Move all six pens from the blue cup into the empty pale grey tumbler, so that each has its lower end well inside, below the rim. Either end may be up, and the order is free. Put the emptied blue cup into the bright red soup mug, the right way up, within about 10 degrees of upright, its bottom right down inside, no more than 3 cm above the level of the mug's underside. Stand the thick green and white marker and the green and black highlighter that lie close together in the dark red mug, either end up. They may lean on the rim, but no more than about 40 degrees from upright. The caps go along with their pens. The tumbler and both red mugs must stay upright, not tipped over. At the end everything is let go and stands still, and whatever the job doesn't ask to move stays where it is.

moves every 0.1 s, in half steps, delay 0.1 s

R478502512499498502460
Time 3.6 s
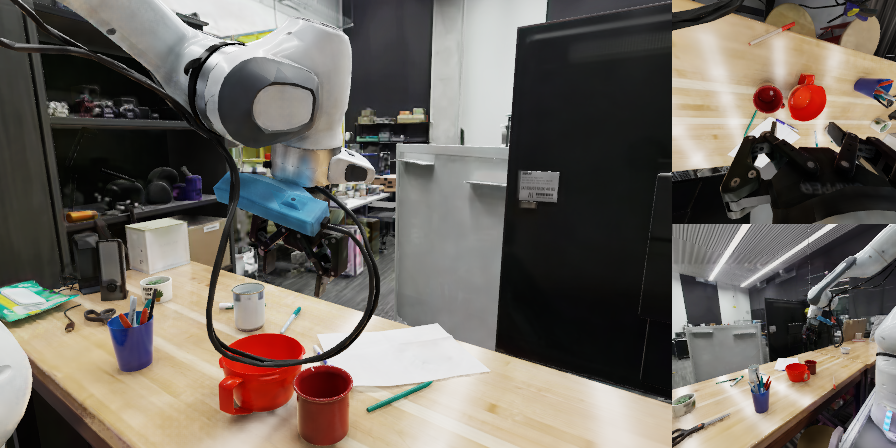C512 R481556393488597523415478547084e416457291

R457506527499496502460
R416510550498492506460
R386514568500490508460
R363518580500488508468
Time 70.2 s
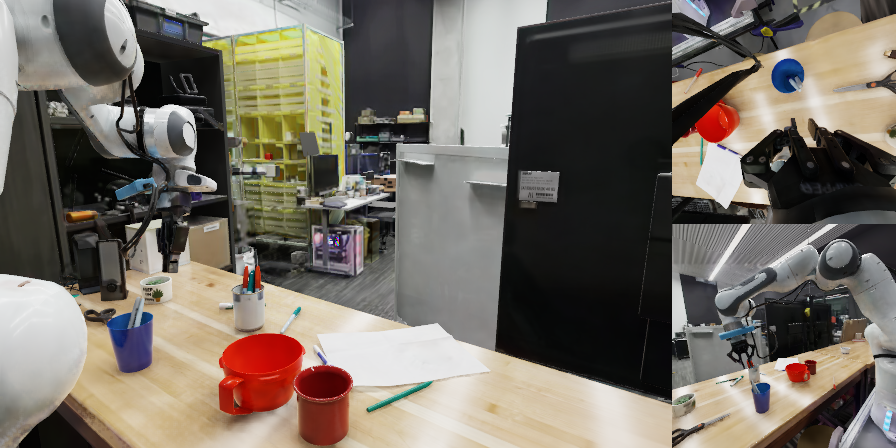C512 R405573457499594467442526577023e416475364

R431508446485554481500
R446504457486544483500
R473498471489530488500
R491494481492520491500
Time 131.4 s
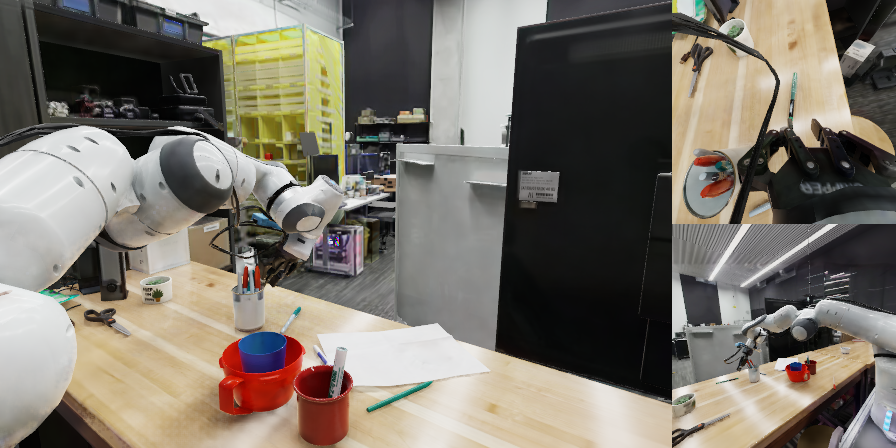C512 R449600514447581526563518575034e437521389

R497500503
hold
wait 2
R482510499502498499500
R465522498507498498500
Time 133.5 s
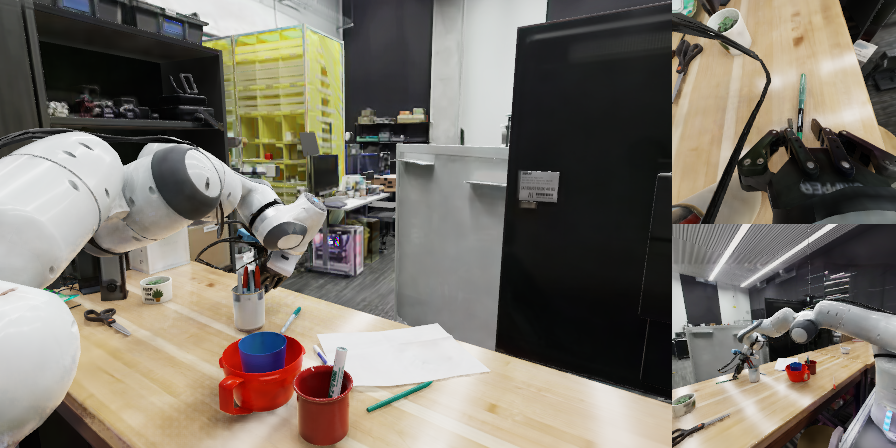C512 R440610515447580527564517575034e432523390

R502504492
R502504492
R502504492
R502504492
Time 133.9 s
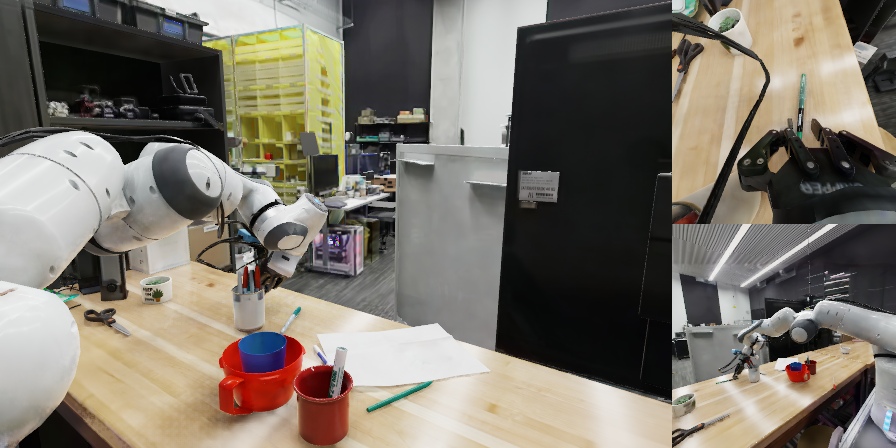C512 R440610515446580527563517576034e432523390

R502504494
R499504496
R499504496
R499504498
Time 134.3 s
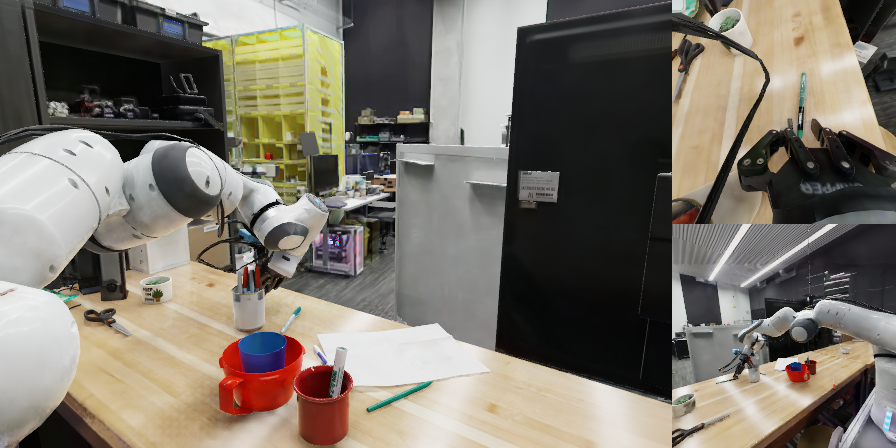C512 R440610515446580527563517576034e432522390

R499504498
R499504498
R499504498
R499504498
R499504498
R499504498
R499504498
R499504498
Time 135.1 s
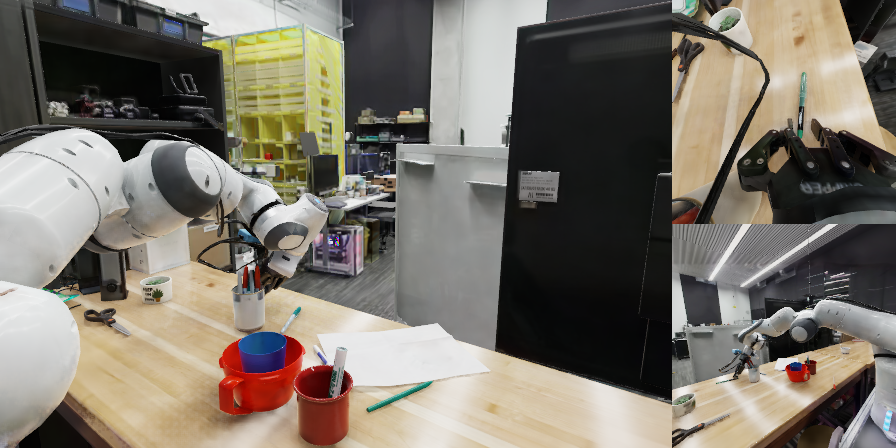C512 R440610515447580527563517576034e432522390

R499504498496500499466
R499504498496500499466
R499504498496500499469
R496504499498500501479
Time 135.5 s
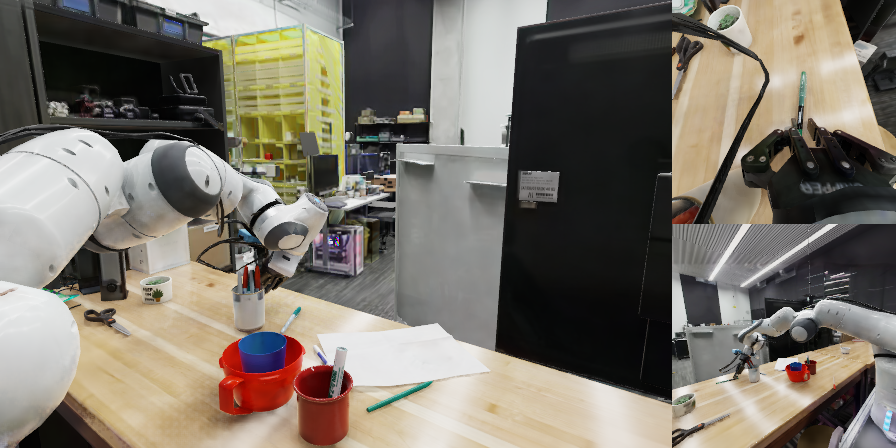C512 R441610515447581527563516576017e432522390

R494502498498500501488
R494502500498500501491
R494502500498500501491
R494502500498500501491
R494502500
R494502500
R494502500
R494502500
R491480503
R489456509502500501491
R486410512
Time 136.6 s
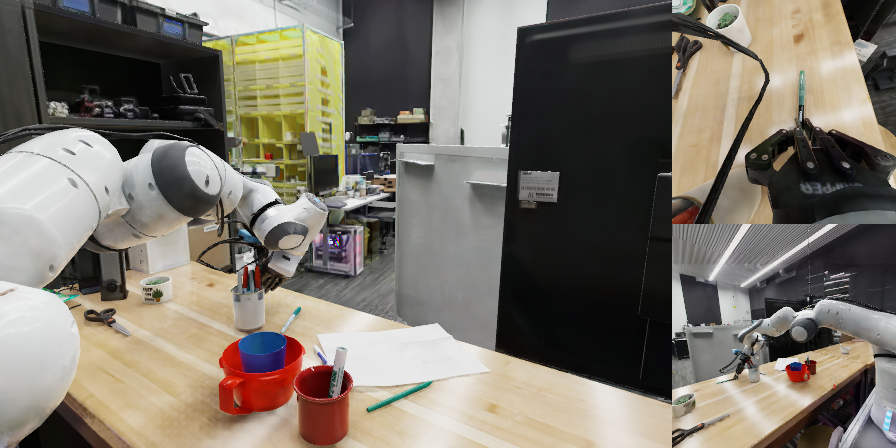C512 R441610514448581526563516576009e432521390

R483364516504498499491
R484318510503498497491
R486290498499498496491
R493284475492498491491
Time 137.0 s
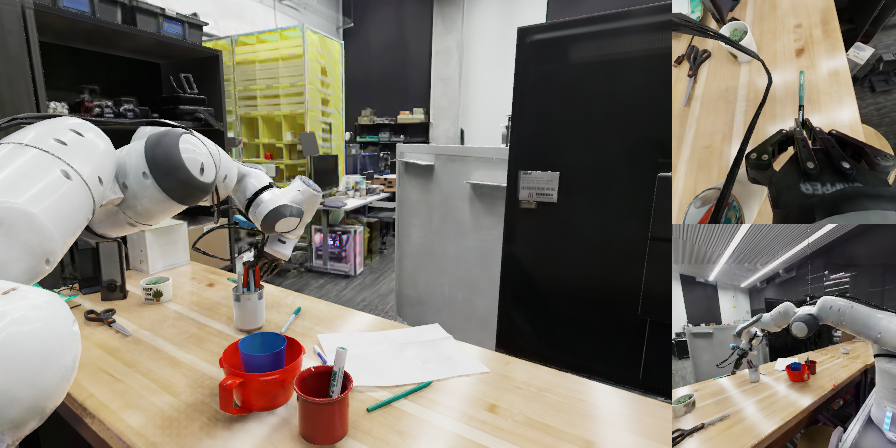C512 R438594516451583525562514577009e430514388

R501290456488496490491
R521322423488496484491
R537350396489494480491
R554390368488494478491
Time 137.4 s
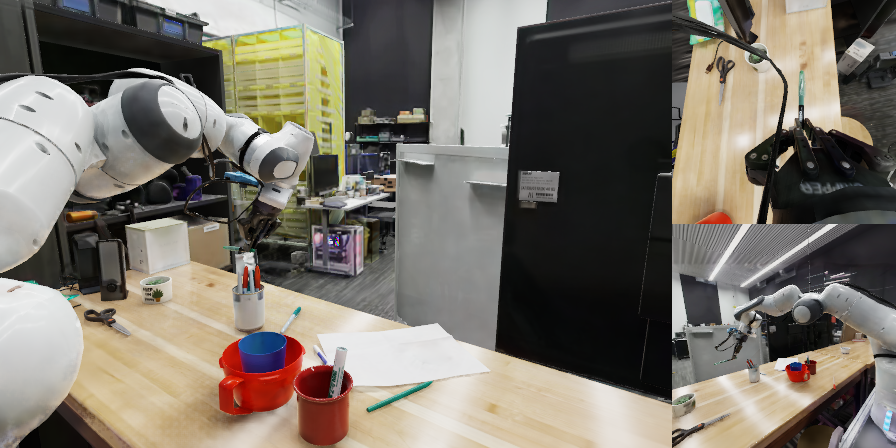C512 R442570508459590518561512578009e427499383

R560416349488492478491
R563432337490490478491
R563440333492488479491
R561442337494488479491
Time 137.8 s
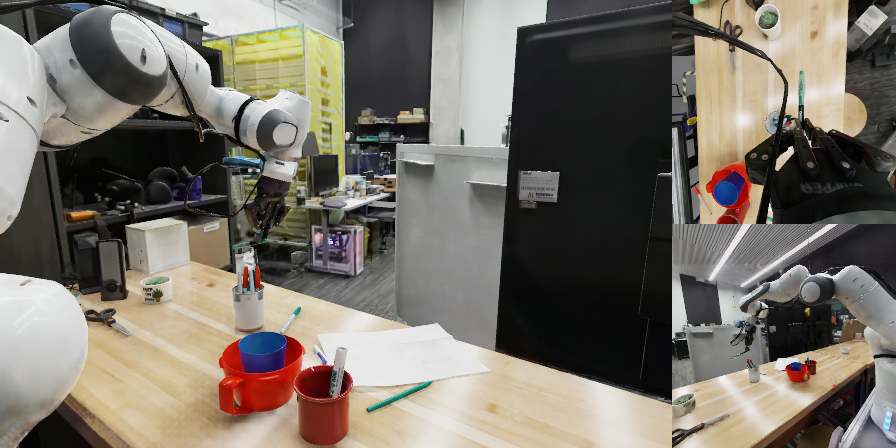C512 R454562486474596507560511579009e423483372

R562440343496488478491e485390375
R560442347499488477491
R561444351499488477491
R559448353501486477491
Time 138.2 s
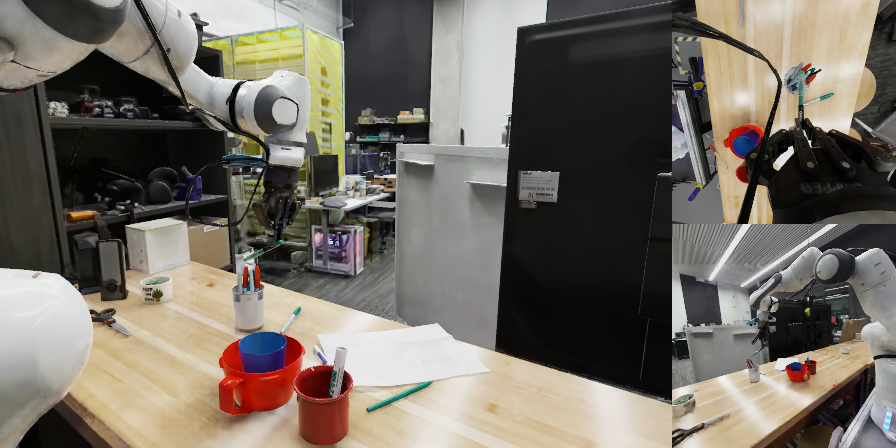C512 R466558461490599496557509582009e422469356

R560452355501486477491
R559456357501488477491
R559458359503490476491
R558460363505492476491
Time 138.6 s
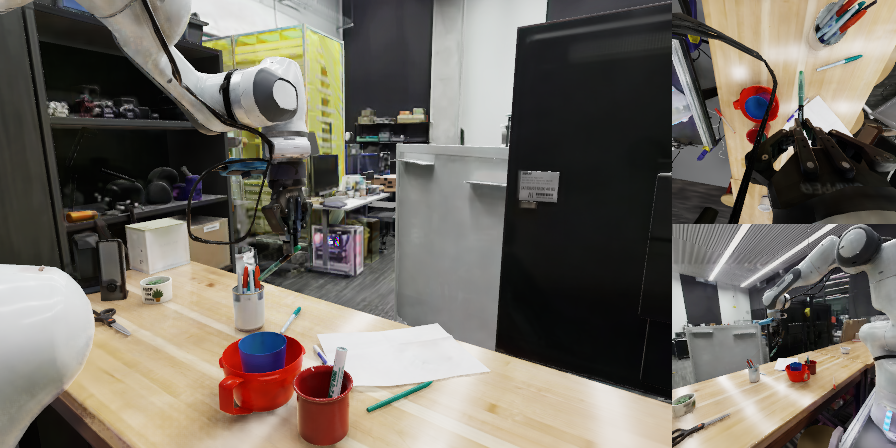C512 R478556436508599486550508586009e427460337

R557464365507492477491
R559468365507492477491
R562470364506492475491
R567470359504492472491
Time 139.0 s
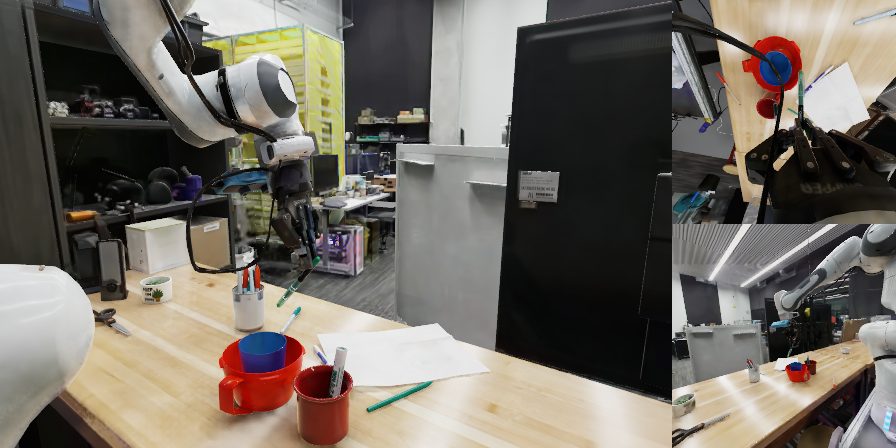C512 R488556413526595481544506590009e438457316

R571468354502494471491
R568468362502496473491e505522345
R566468371503498476491e491524357
R555466401504500480491
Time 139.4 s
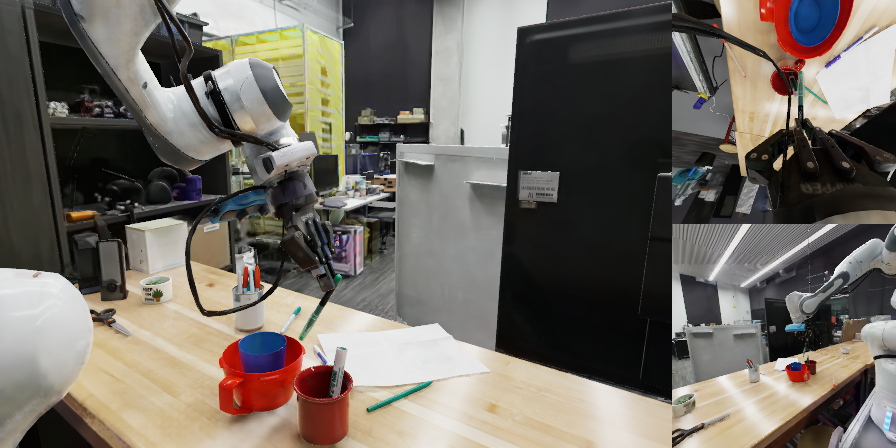C512 R496557394540589479538505593009e442458298

R545466426505502483491
R533464458507506490491
R527464479508508494491
R526462491507510496491
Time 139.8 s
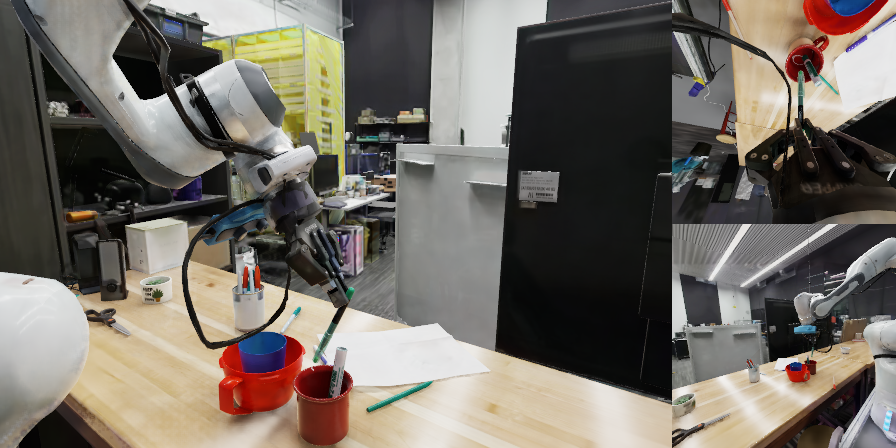C512 R500558383547586480534503594009e441460287

R526462495507512496491
R528462496507512496491
R529464494507512498491
R526466495505510497491
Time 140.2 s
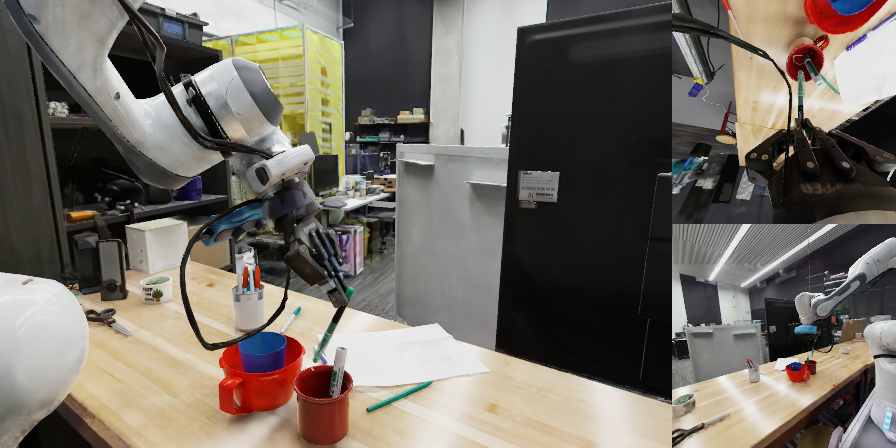C512 R501556383548586481535501594009e440461285

R519472499504508499491
R510484503
R501494504
R497502503
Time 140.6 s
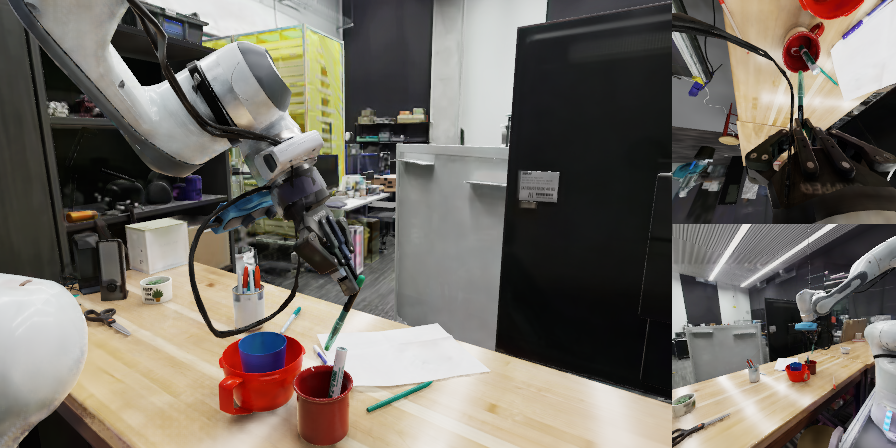C512 R504552382548586481538499592009e440461284

R495506503
R496506501
R496506501
R498504501
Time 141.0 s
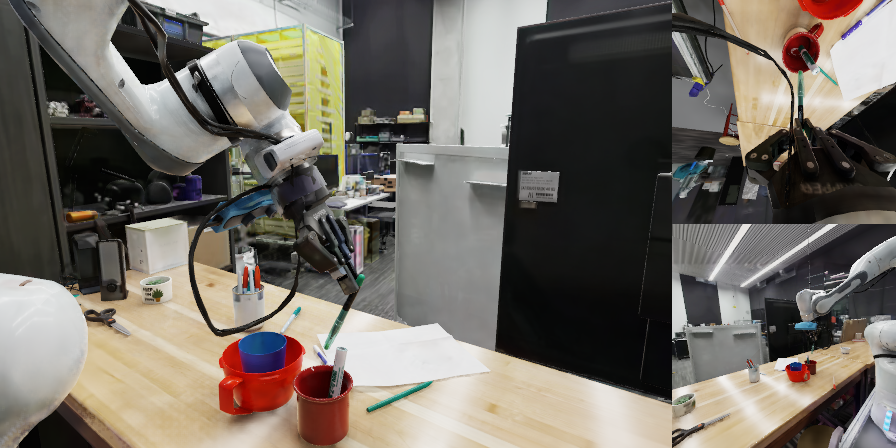C512 R503552382548586481539499592009e440461284

R499504502
hold
hold
hold
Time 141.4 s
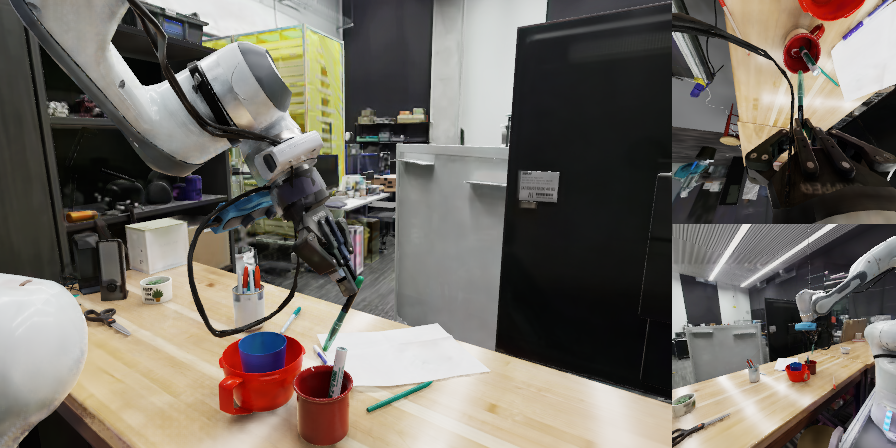C512 R503553382547586480539500592009e440461284

hold
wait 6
R491522502499498489491
R482542499498496479491
R470584497495494461491
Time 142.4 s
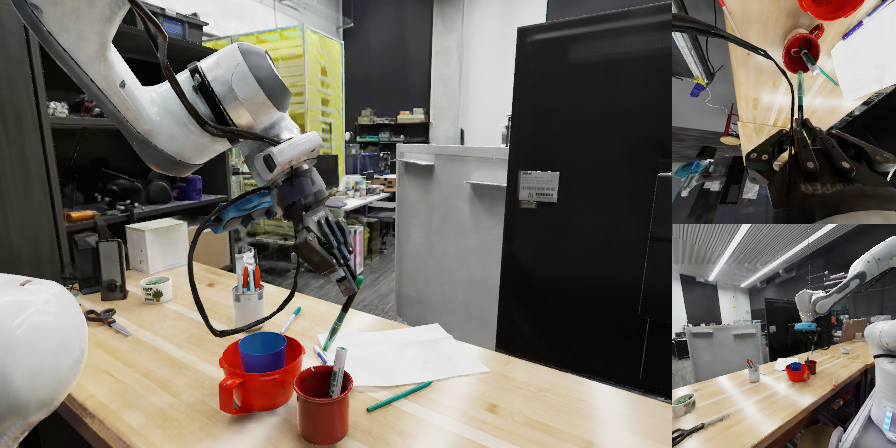C512 R503554382550584480539499592009e439460287

R457620496497492449491
R457636496496492451491
R462638495496492457491
R478610498498494470491
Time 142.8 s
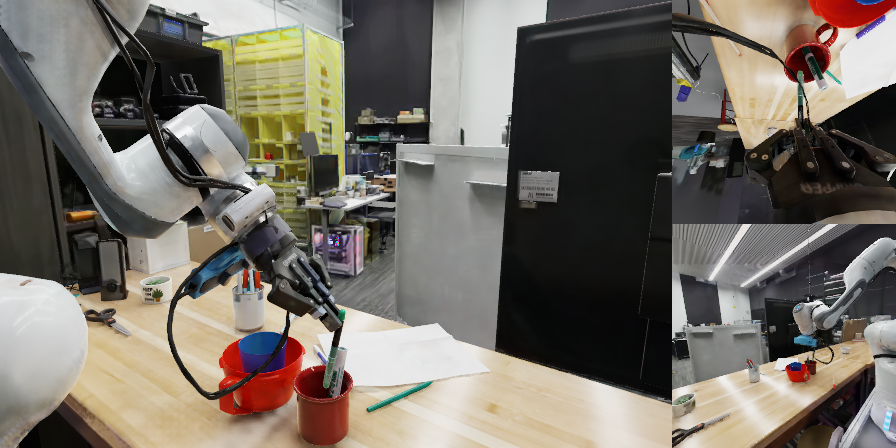C512 R496570382569570479536493593009e437457297

R489584501499496481491
R499562504501496490491
R501552504502496494491
R503534505
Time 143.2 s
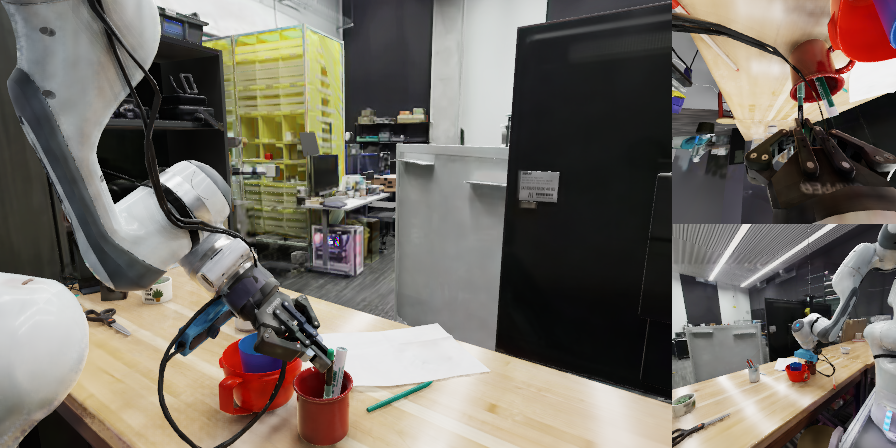C512 R495581381574563478535492593009e434456310

R503522505
R502512507
R503506505504496501491
R503506505504496501491
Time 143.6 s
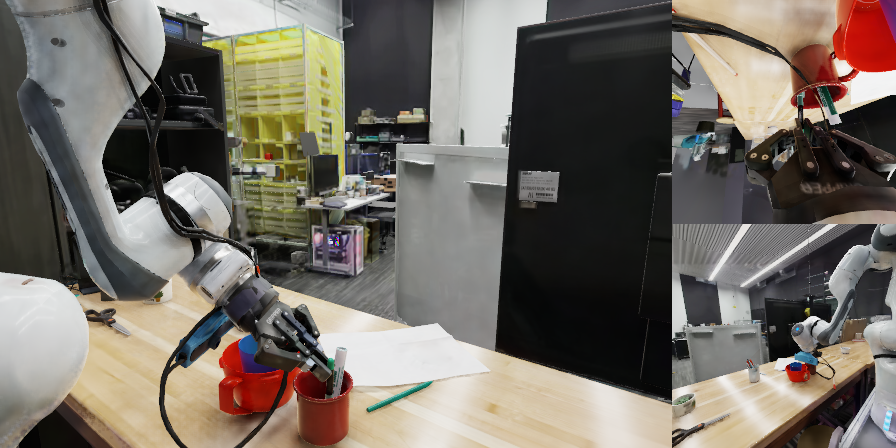C512 R495583381575563477535492593009e433455314

R501506504504496501491
R501506502
R501506498
R499506496
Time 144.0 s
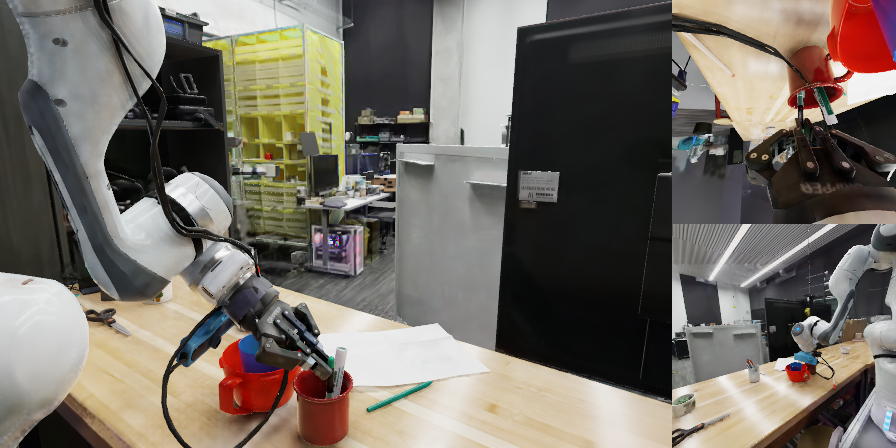C512 R495583383575563480534490594009e433455314

R500504494
R498504493
R499502496
hold
